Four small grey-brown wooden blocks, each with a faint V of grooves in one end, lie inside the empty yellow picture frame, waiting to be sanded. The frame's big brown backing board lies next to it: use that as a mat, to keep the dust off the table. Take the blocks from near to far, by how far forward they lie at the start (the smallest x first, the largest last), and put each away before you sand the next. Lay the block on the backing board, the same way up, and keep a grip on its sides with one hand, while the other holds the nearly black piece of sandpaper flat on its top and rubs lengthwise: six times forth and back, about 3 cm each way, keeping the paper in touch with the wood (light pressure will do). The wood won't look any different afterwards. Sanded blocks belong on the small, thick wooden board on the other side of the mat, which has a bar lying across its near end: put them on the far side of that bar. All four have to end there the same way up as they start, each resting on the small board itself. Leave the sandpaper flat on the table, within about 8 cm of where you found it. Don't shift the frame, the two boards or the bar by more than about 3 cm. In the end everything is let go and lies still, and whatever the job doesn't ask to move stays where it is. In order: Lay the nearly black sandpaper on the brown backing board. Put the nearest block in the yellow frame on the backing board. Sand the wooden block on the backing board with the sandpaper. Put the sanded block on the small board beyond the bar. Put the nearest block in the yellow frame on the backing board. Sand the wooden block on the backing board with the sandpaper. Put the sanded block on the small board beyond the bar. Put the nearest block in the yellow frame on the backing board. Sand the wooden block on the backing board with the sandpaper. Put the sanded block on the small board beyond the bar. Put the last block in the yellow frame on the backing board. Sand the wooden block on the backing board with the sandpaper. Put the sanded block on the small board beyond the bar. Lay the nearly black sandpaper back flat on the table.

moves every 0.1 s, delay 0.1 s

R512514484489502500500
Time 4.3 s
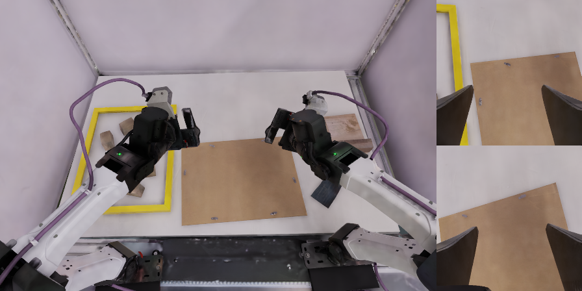C560 R536670359489553584594532492087 L465657355523549584596474489087

R523528468477503500500
R537535456469506501500
R544533450466509503500
R545527450466510504500
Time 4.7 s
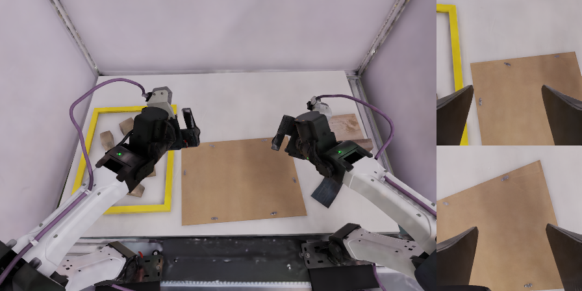C560 R543678352494569572595527482087 L465657355523549584596474489087

R543523451467510505500
R543522453468509505500
R542519456470508505500
R542519459471508504500
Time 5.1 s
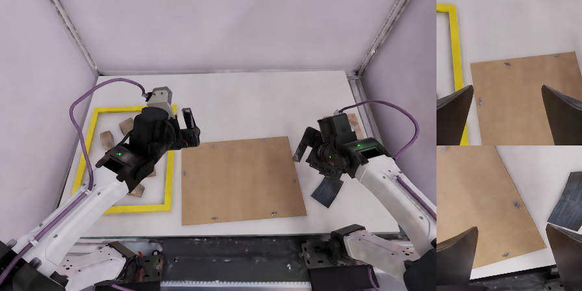C560 R559687339500588547589521460087 L465657355523549584596474489087

R542521461471507503500
R538527468471508503500
R534531473472510503500
R519532482476507503500
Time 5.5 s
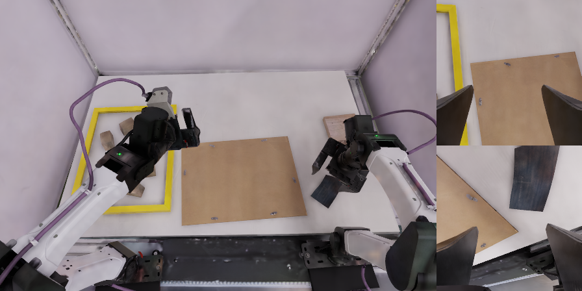C560 R574695329502598519581509443087 L465657355523549584596474489087

R508530488479505503500
R500519492487501502500
R499509496493501501500
hold
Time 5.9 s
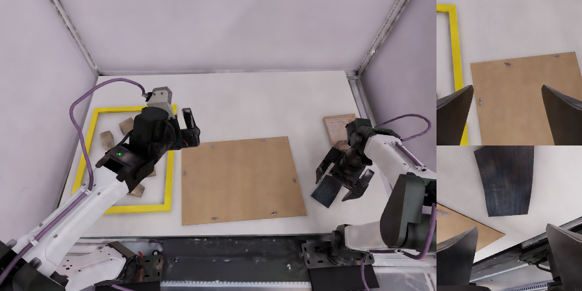C560 R578704326501600498577499437087 L465657355523549584596474489087

R499498498
R499498498
R499498498
R499498498
R499498498
R499499499
hold
R499509506502502500500
R498517511504503500500
R498520512504503500500
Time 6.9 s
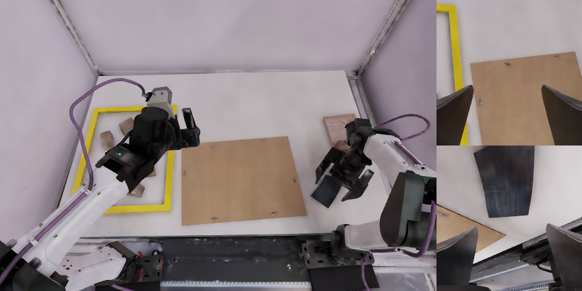C560 R578705326501600499577499436087 L465657355523549584596474489087

R497525509503502500500
R497524506
R497523504
R498517503
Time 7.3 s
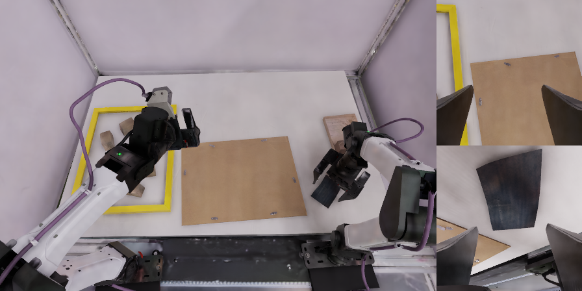C560 R578710327501600500575500434087 L465657355523549584596474489087

R498514502500499500500
R498512500
R498513497498499500500
R497514494497499500500
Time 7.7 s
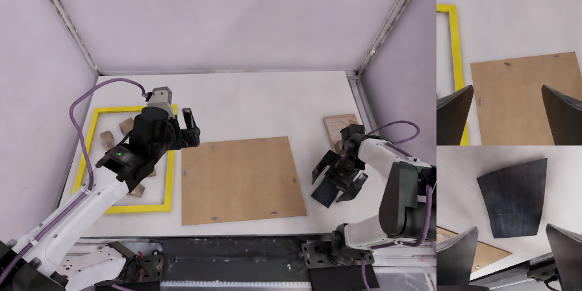C560 R578713328501600501575500434087 L465657355523549584596474489087

R497514494497499500500
R497513494
R498510496
R498508497
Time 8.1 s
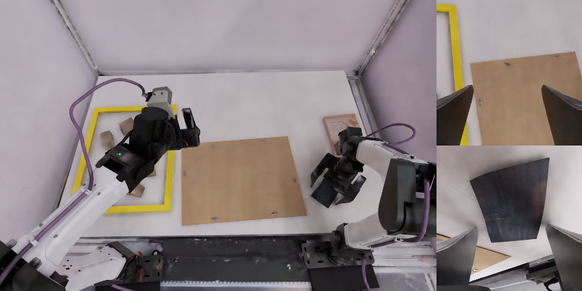C560 R577716326500600499575499434087 L465657355523549584596474489087

R498506498
R498506498
R498506497
R498506497
R498506497
R498506497
R499505498498499500487
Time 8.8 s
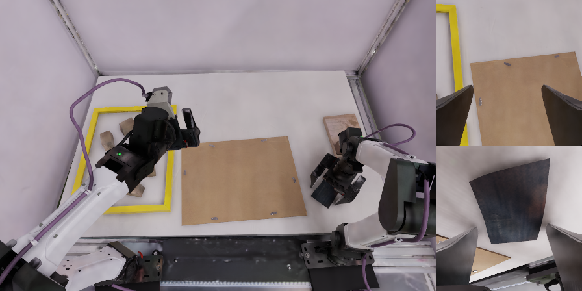C560 R577716327501600499575499434087 L465657355523549584596474489087

R500504499498499501487
R500504500498499501481
R500503500499499500489
R501503501499499500483
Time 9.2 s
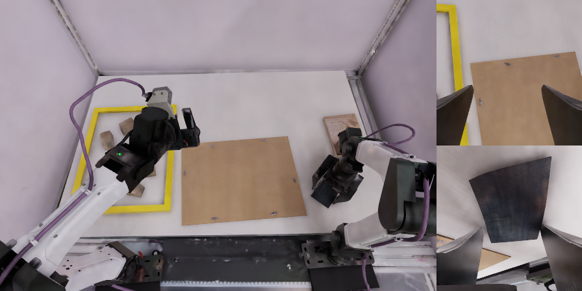C560 R577716326500600498575499434070 L465657355523549584596474489087

R501503501500499500489
R501502499499499500460 L483511494496487500500
R501502497497499500460 L466522488492475500500
R500492495497499500460 L451532479488464500500
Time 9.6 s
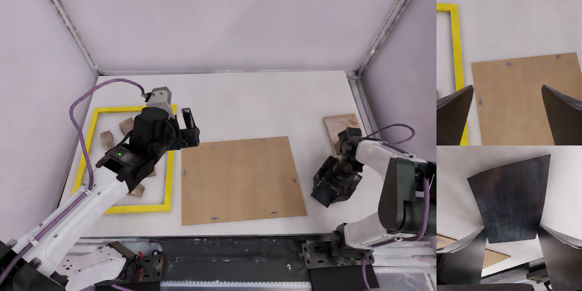C560 R577716326500600498575499434065 L463658354519550585596474494087

R500483492496499500490 L443535473487459500500
R499474494496499500490 L442533471488458500500
R498466497497498500490 L443533470488459500500
R495460504501487500490 L443535470487459501500
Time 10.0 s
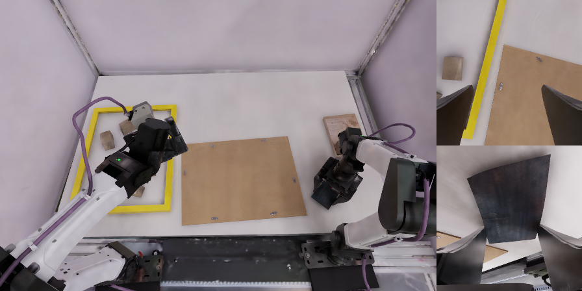C560 R576714324499600494575497434065 L450668348490561579592476530087

R492457506502476500490 L443535469487459501500
R483460509502465500490 L442536470487458502500
R477464512502458500490 L443538470486459502500
R466473516502455500490 L443541470486460502500
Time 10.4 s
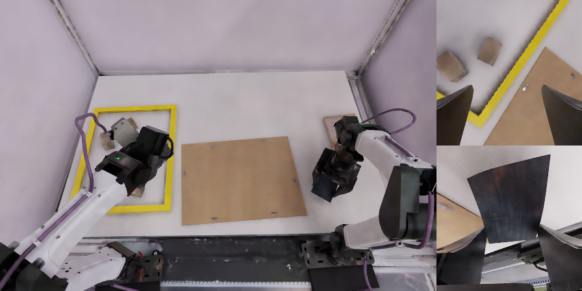C560 R572704328500600496587498451065 L435677341465570562574480564087

R459482519502454500490 L443541469487460502500
R454491519500453500490 L451539472487462503488
R454496520500453500490 L459537475487464504488
R454496521500453500490 L470533481488472504478
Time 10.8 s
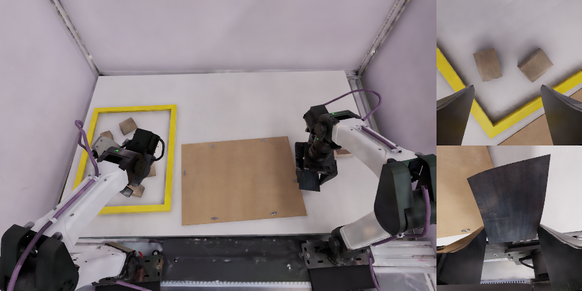C560 R559700332501600498600499495065 L421690334446577535544490589080

R454496521501453500490 L476529485489478505486
R454495522501452500490 L483515489494486505490
R454496521501451500490 L489506491496492504500
R454495521500451500490 L492498493498496504500
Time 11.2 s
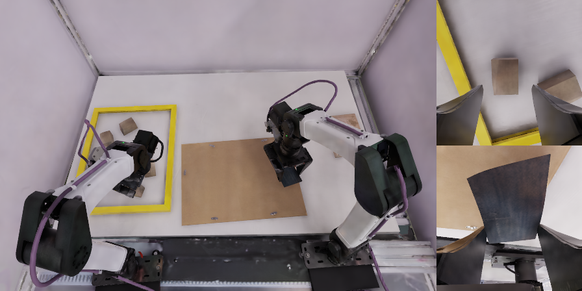C560 R543701338501600498592500540065 L416699332441579516525499597062

R454496521500451500490 L492497493498498504500
R454496521500451500490 L492497492497498504500
R454496521500451500490 L492497492497499504500
R452499523500450500490 L493497493497499504500
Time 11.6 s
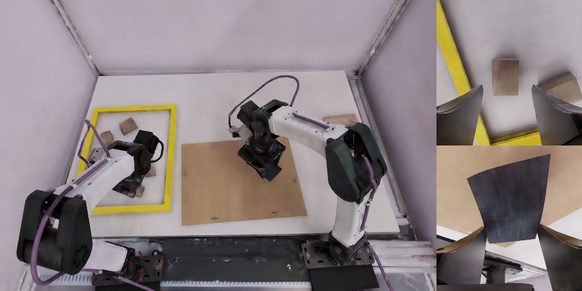C560 R527702343501600498565500576065 L415699331440579515523499597062

R451502524501450500490 L495497495498499503500
R455510522502451500490 L497498497
R461517519502452500490 L498499500
R473519514501461500490 L500499501
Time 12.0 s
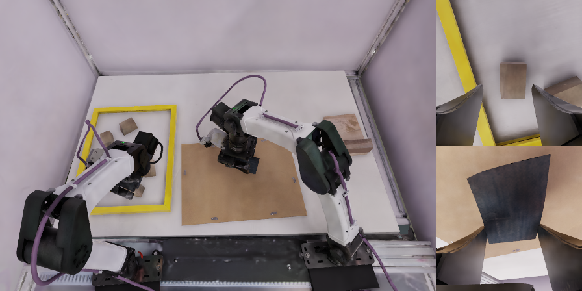C560 R511707349501600499519501598065 L414699329437577512522502598062

R478519512501469500490 L501499502
R486510511502480501490 L501499502
R489502511503487502490 L501499502
R491495510503492502490 L501500502
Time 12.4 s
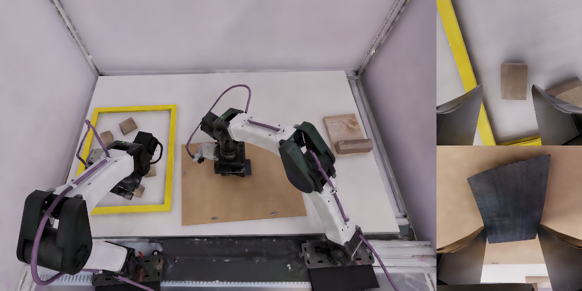C560 R508713350504600496498504600065 L413699329437577512522502598062

R492493510503495502490 L501499502
R493493509503496502490 L501499502
R494494508503497502490 L501500502
R496496505502497501490 L501500502
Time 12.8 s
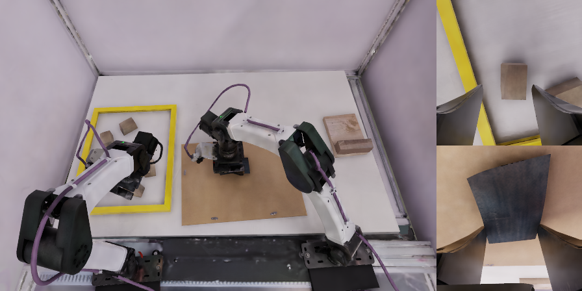C560 R506713351502600498495502600065 L413699329437577512522502598062

R498497503
R499498502
hold
hold
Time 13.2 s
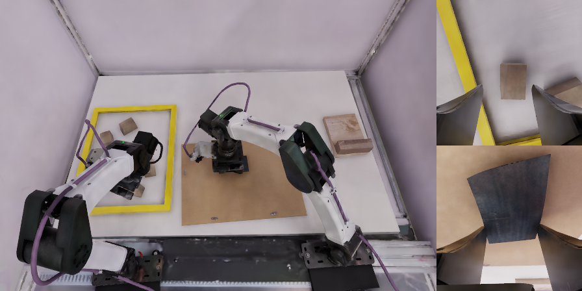C560 R505712352501600499492501600065 L414699330437577512522502598062

hold
R502506498 L506511505502502499500
R503512497499501499490 L512521510504503499500
R505515495 L512530509503503499500
R507518493497501497490 L509537502
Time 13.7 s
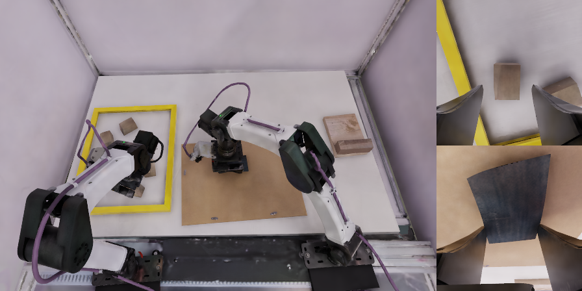C560 R505712353500600500492500600065 L415700332438577515523499597062

R508517492497501497520 L504536495498501500500
R507513494497501497520 L501533490497501500500
R506509494498501498519 L501523492
R506507494 L501515493
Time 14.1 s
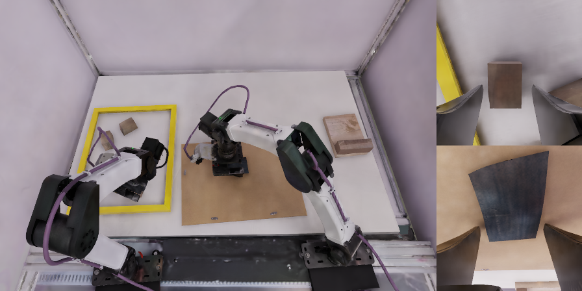C560 R505715352501600499492501600082 L415710331438577514523501597062

R506507494 L502508495
R506507494 L502507494
R505506495 L501507493
R503490499500500500500 L501506493498501500490
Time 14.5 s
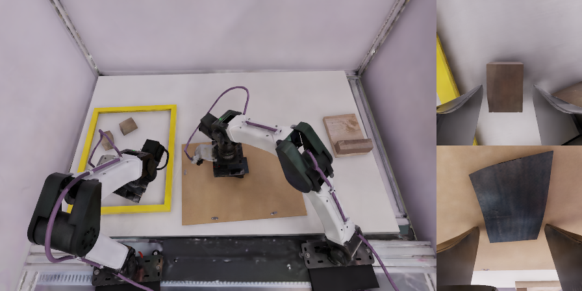C560 R506715352502600499492501600083 L415711331438577515523501597062

R501475501500500502500 L502504495498501500490
R500472503500500512500 L502502498499500500484
R498470506500500523500 L501501499499500500490
R508461507501500535500 L500501499499500500460
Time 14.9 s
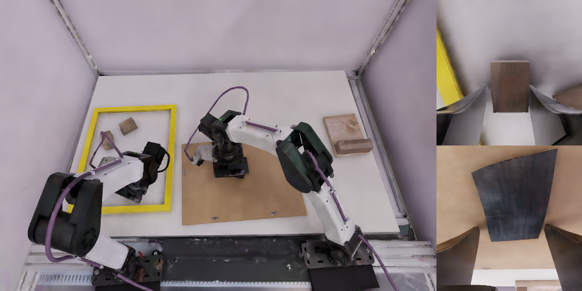C560 R506715351501600498491502600083 L416712330438577514524502597047

R519453510503500543500 L500500499500500500460
R528452512504500548500 L500500499500500500463
R528454512506499551500 L500500499500500500463
R530464507505498551500 L500483497499500500463
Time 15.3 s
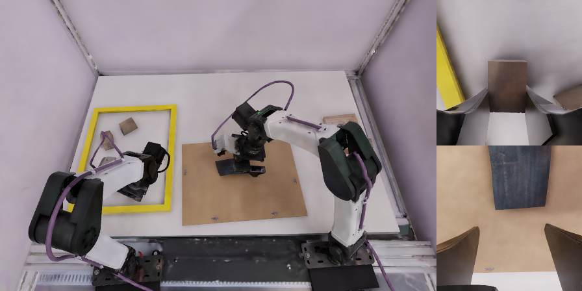C560 R519707350470595497496502600083 L416712330437577514524502597039

R533472502504497550500 L499466495498500500490
R534476500504497550494 L503456501499503500490
R535476499506497550494 L507450511503506499490
R534475504508498549493 L516455512502517499490
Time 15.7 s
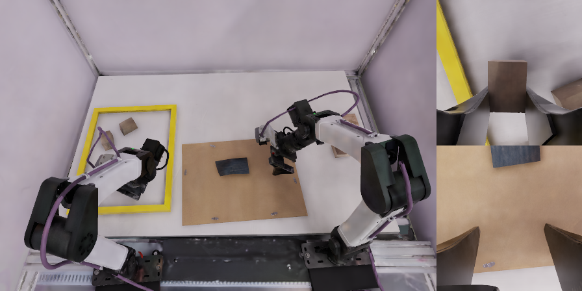C560 R537704350431573500504504600078 L417704331438577515525501597038

R535473507510500547500 L522461508499527501490
R532482509507502538500 L535466509499536501490
R530490511503504530500 L546468515501542500490
R516485512504503521500 L558476520502545500490
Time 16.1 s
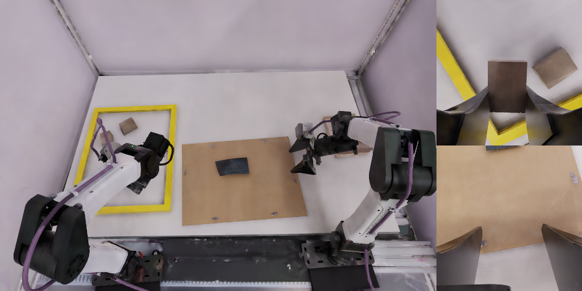C560 R550704352413549505508503600076 L424696333443577529548502588038

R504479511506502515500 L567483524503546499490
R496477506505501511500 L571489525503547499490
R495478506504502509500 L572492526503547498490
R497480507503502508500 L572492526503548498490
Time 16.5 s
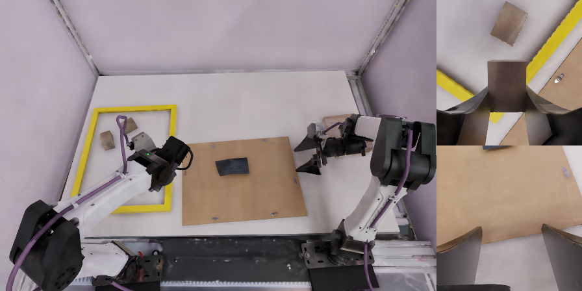C560 R554705353409540506508502600076 L442694335461578550581503558036

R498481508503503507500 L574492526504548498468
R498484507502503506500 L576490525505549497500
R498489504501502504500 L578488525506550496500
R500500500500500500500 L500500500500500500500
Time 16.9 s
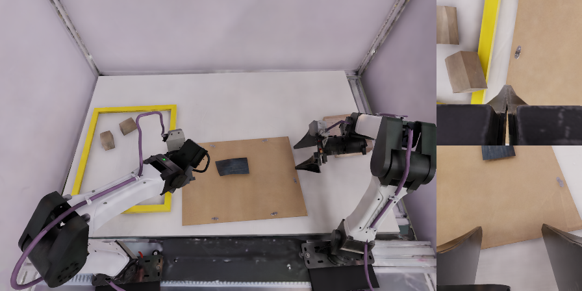C560 R552701354407536508509501600076 L460696338486579559598505517000

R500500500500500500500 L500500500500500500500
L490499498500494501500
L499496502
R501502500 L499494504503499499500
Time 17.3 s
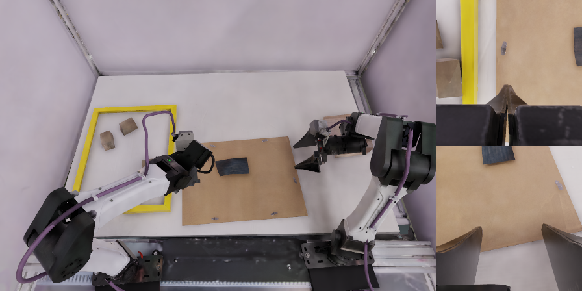C560 R552701354406534508509501600076 L463698338489581558599506510000

R501502500 L499494505503499499500
R501502500 L495491503503502492518
R501502500 L490488501502504485518
R501502500 L483484499503506479536
R501502500 L480478502505506475521
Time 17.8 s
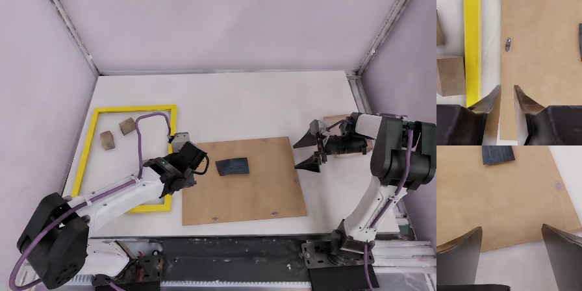C560 R552701354406534508509501600076 L459698336493582557599501511020

R501502500 L484478502506509474533
R501502500 L486481500506511474520
R501502500 L483484500507513471514
R501502500 L478485500509514469500
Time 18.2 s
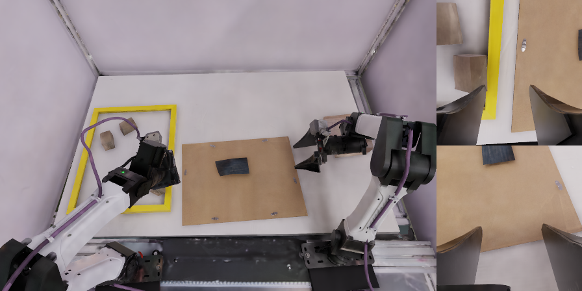C560 R552701354406534508509501600076 L448694335510580559597479512056

R501502500 L470488503512512468500
L468489506515510470500
L475502504512506475500
L481512502508503480500
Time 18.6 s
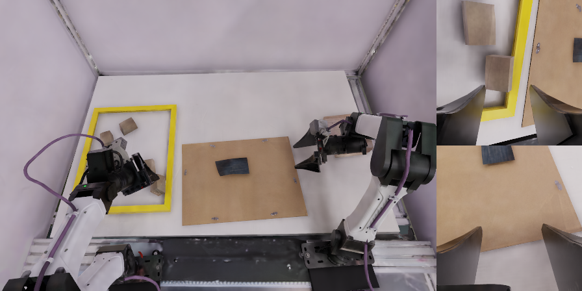C560 R552701354406534508509501600076 L432696334527572563586452518056

L496509502507505487500
L503499505508507493500
L506488510511508497500
L504486511511507499500
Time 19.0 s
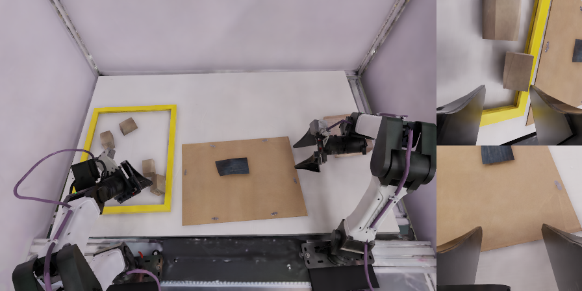C560 R552701354407535508509501600076 L428701331535569563579442520056

L504487510510506499500
L503488509509505499500
L502490508507504499500
L501492505505503499500
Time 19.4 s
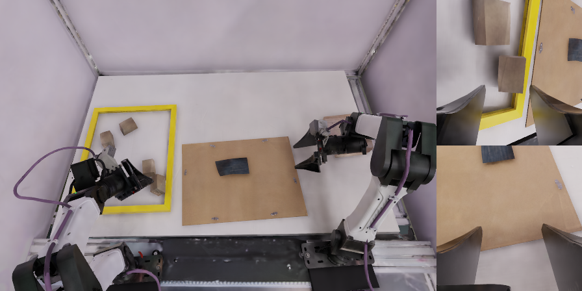C560 R552701354407535508509501600076 L429700333538566565579440514056

L500495503503501500500
L499497502
L499498502
hold
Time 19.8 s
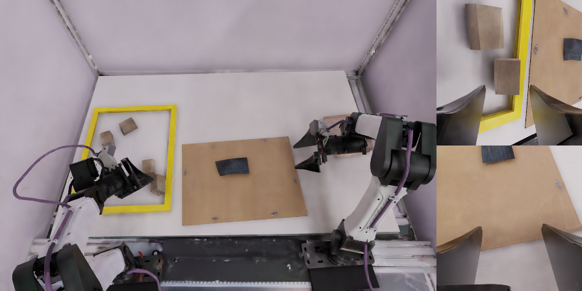C560 R552701354407535508509501600076 L429699334540563566579439511056

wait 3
L503505504501499501500
L507512508501498502500
L511518508501498502500
L515526504498498501500
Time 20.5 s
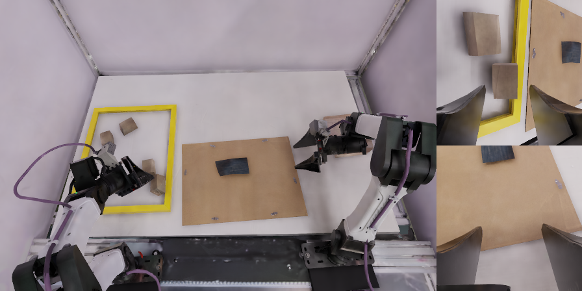C560 R552701354407535508509501600076 L431698336540561568580440507056

L516531496495498500500
L516531493494498500500
L510524493495498500500
L504517495496497500500
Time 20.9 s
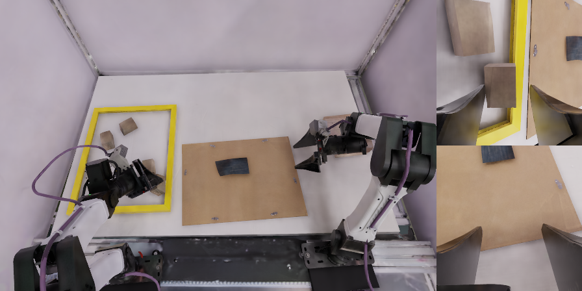C560 R552701354407535508509501600076 L436705335542563566580440507056

L498511498497496501500
L498510497497497501500
L499511495496497501500
L499511494496497500493
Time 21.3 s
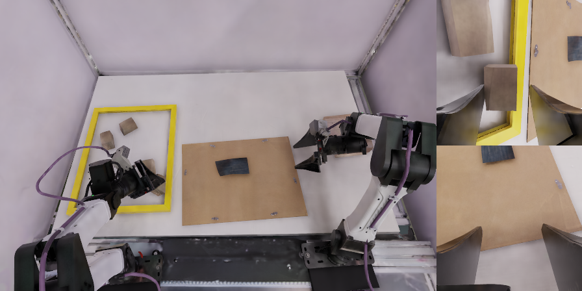C560 R552701354407535508509501600076 L436705336541562566580440507056

L500510494496498500493
L500507496497499500495
L500503499
hold
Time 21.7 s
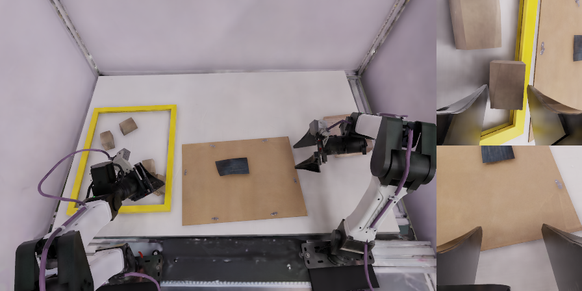C560 R552701354407535508509501600076 L436708334540565565580440511050

hold
L501499500500500500493
L500499500500500500493
L500499500500500500495
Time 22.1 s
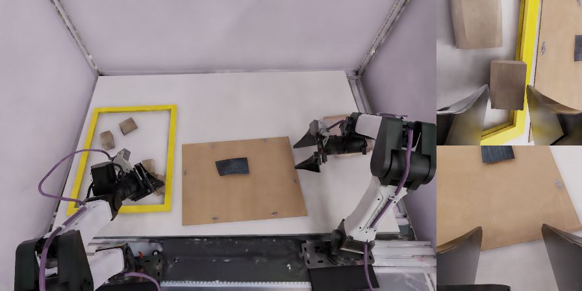C560 R552701354407535508509501600076 L436708334539565565580441511046

hold
hold
hold
L500499500500500500460
L500499500500500500460
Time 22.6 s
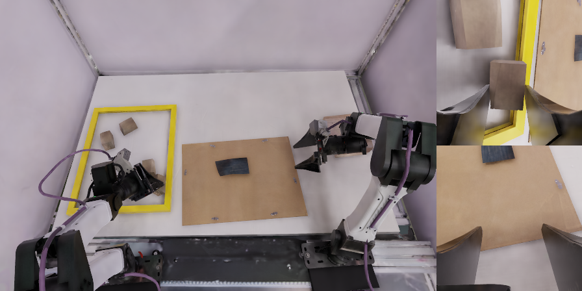C560 R552701354407535508509501600076 L436708334539565565580441511041

L500499500500500500463
L500499500500500500462
L500499500500500500462
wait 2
L498488498
L496475496498500499490
L494467499499499502490
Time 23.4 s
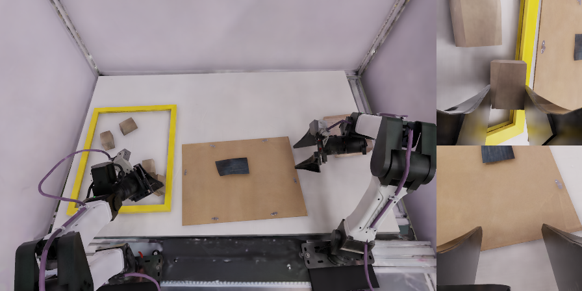C560 R552701354407535508509501600076 L437707333540566564579441512039

L494465503500498504490
L494478500499501514490
L492492497496502523490
L496494498496505533490
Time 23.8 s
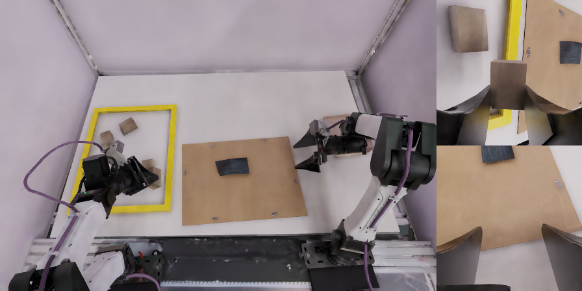C560 R552701354407535508509501600076 L435697335535566567583445511039

L496492500497507539490
L499491502498508541490
L499492503499508541490
L503495503499508534490
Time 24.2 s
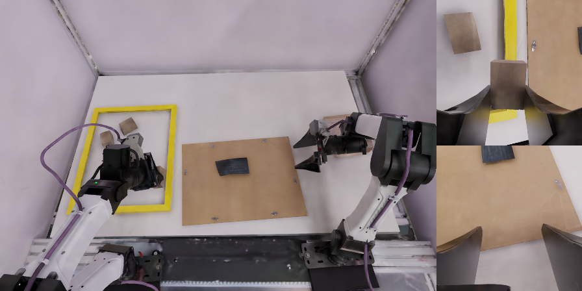C560 R552701354407535508509501600076 L441692335518576562598478499039

L508497503498509527490
L502498504499505517490
L497497505500501511490
L493498504501499507490
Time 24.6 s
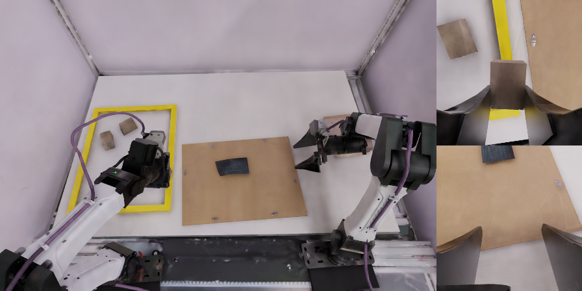C560 R552701354407535508509501600076 L445692335510580559599496490039

L494498504501499505490
L495498505501500504490
L497498505
L498498504
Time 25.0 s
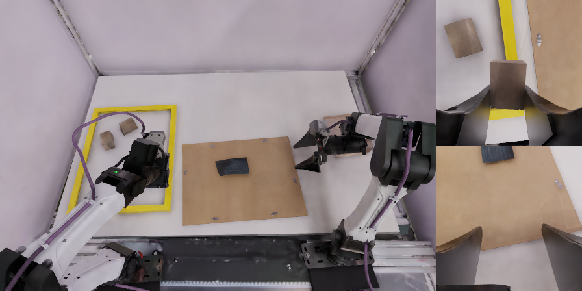C560 R552701354407535508509501600076 L443692335506580560600499491039

L499498503
L499499501
hold
hold
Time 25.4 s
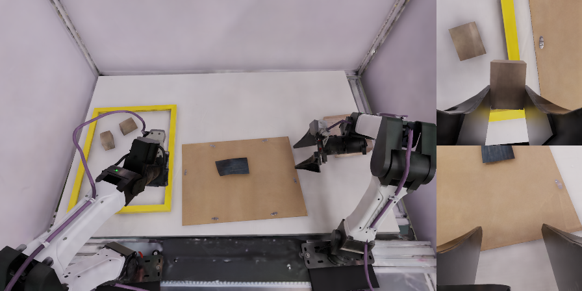C560 R552701354407535508509501600076 L443692336505580560600501490039

hold
L524499506501510498490
L548498512502521496490
L570499515502531496490
L581498517503537495490
